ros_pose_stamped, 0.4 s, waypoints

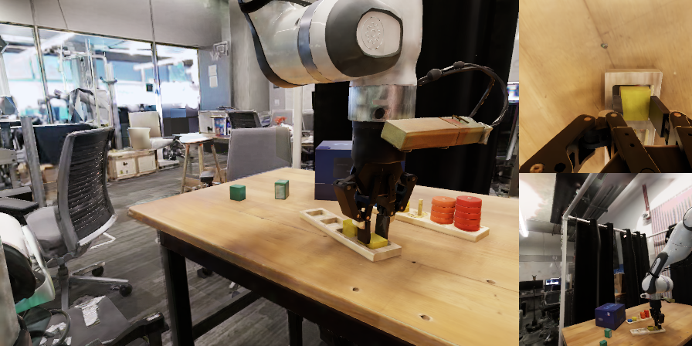R 484 -63 29, 0 0 -100, -95 30 0, 27. Camera 59 -307 224, 63 75 -21, 76 -65 -3
pose: {position: {x: 0.4837, y: -0.0630, z: 0.0293}, orientation: {x: 0.590, y: -0.808, z: -0.001, w: 0.000}}
gripper: {position: 0.0270}

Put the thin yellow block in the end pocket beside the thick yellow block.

pose: {position: {x: 0.4846, y: -0.0630, z: 0.0292}, orientation: {x: 0.589, y: -0.808, z: -0.001, w: 0.000}}
gripper: {position: 0.0457}
